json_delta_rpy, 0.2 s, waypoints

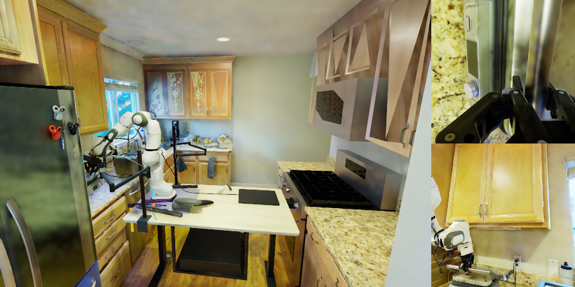R 561 60 173, 39 7 -92, 91 16 39, 20. Camera -694 1546 772, 12 -97 -20, -99 -12 0

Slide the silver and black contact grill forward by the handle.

{"arm": {"position": {"x": -39.8, "y": -3.8, "z": -11.9}, "rotation": {"roll": -1.5, "pitch": 3.4, "yaw": 0.2}, "grip": 0.00}}
